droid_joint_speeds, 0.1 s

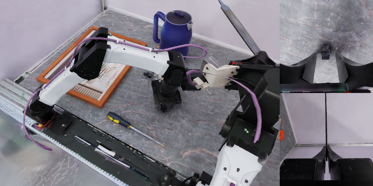R joints -5 37 42 -5 -27 -89, 290 -283 358, 93 37 0, 1 -2 100, 4. L joints -58 138 118 -73 -20 -97, 265 -71 19, 26 22 -94, 62 -79 -1, 47. Camera -205 -227 716, 54 31 -78, 50 -87 0

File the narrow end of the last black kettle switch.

[0.00, 0.00, 0.00, 0.00, 0.00, 0.00, 1.00, 0.00, -0.02, -0.02, 0.02, 0.00, 0.00, 0.48]
